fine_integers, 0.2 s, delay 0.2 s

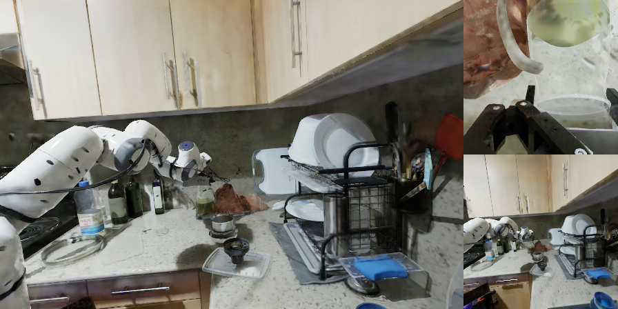R 813 387 178, 54 46 -70, -64 77 1, 73. Camera 83 -651 481, 68 73 -11, 72 -69 -7
81269,38672,17812,-8092,22372,3503,7321

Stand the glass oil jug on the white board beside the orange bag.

81016,38257,17875,-8241,22352,3420,8740
